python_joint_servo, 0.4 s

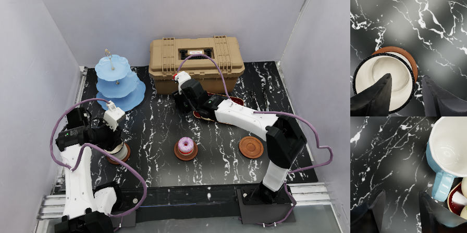R joints 45 102 78 -14 9 9, 369 22 158, 67 42 -61, 52 -85 -2, 35. L joints 16 55 54 -63 38 51, 206 275 185, 50 -49 -71, -70 -71 0, 32. Camera -163 50 934, 52 0 -86, -4 -100 -2
right.servo_j([0.789, 1.787, 1.353, -0.240, 0.161, 0.165])
right.gripper.move(0.035)
left.servo_j([0.276, 0.954, 0.937, -1.101, 0.663, 0.889])
left.gripper.move(0.032)

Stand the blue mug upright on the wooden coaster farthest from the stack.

right.servo_j([0.737, 1.931, 1.524, -0.255, 0.200, 0.159])
right.gripper.move(0.034)
